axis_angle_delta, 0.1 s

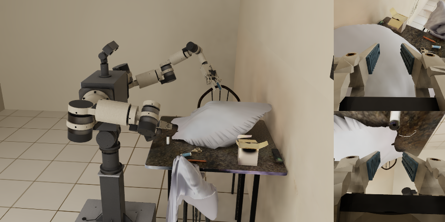R 334 71 122, 31 84 -45, -95 32 -6, 37. L 630 296 303, 42 -64 -65, -84 -55 0, 36. Camera 514 -1715 876, -10 93 -34, 99 10 0

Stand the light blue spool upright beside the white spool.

right position: 0.6 -0.6 1.0; rotation: -0.44 -0.50 0.75 8.0; gripper: 3.8
left position: 0.0 0.0 0.0; rotation: 0.82 -0.24 -0.53 0.1; gripper: 3.7
